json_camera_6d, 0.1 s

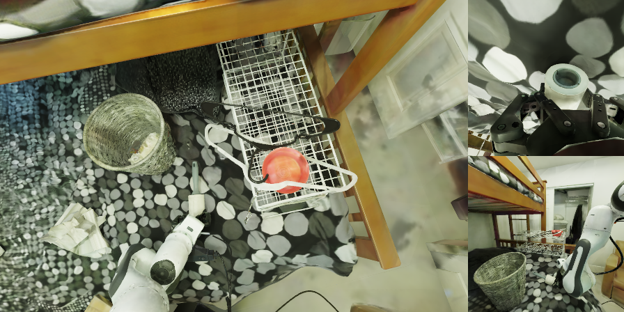R -144 220 1009, 13 -25 96, -98 11 16, 62. Camera 1070, 1 -26 -97
{"arm": {"position": [-0.144, 0.220, 1.009], "rotation": [0.148, 0.961, 0.236, -0.981, 0.111, 0.162], "gripper": 0.062}}

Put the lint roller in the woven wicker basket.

{"arm": {"position": [-0.146, 0.219, 0.999], "rotation": [0.149, 0.960, 0.237, -0.980, 0.112, 0.161], "gripper": 0.021}}
